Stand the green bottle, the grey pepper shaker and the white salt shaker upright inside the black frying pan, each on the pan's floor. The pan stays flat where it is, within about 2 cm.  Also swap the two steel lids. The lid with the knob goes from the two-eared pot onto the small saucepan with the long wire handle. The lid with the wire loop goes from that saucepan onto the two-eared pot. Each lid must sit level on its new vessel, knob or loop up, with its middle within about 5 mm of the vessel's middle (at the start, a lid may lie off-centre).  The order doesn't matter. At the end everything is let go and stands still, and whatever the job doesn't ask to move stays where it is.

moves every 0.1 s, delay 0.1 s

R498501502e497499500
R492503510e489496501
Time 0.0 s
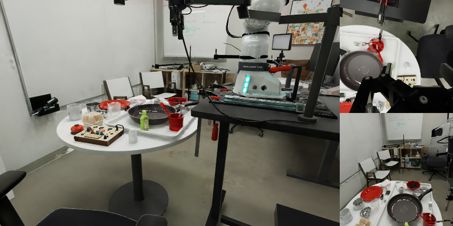C519 R507493458503599489470490405089e618390453

R482508521500501501500e476492502
R470513537501502501500e459488505
R460521555501503501500e441485510
R453529572501503501500e425485518
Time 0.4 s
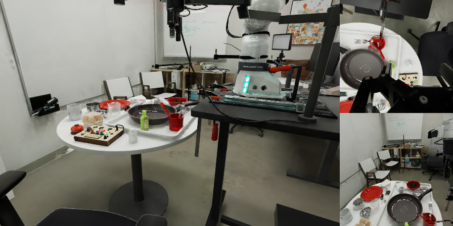C519 R502496465501599490468491406089e611388454

R451539586501503500500e412487528
R452550599501503500500e404493539
R457562610502504500500e399502551
R466573619502504500500e400512563
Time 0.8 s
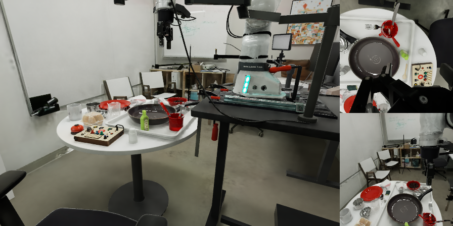C519 R490508492498600492463492408089e591386462

R477556587e426513550
R486563591502501499500e431522556
R495570597503501499500e437530563
R508582610504502500500e442541576
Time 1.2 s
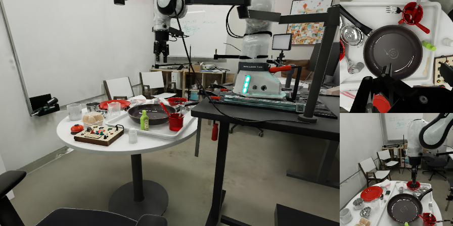C519 R487527520499600494458494409089e570390478

R508565583e457534561
R517573580502501500500e463542565
R523577577e470548566
R534583580503500500500e476555570
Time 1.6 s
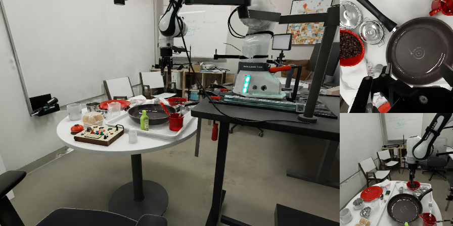C519 R495548546499600496455496411089e558401497

R545587578e483560570
R548584568503500499500e490560565
R543573554e496554555
R532557540e499545541
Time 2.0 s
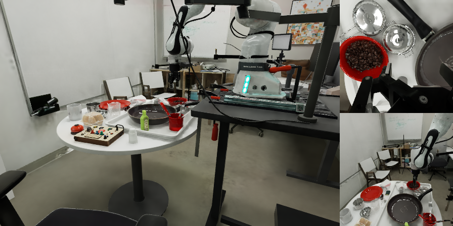C519 R512573566501600498453499412089e554415513

R518537527502498501500e500531527
R506519517502497501500e500517514
R498506511502497501500
R496499508502498501500
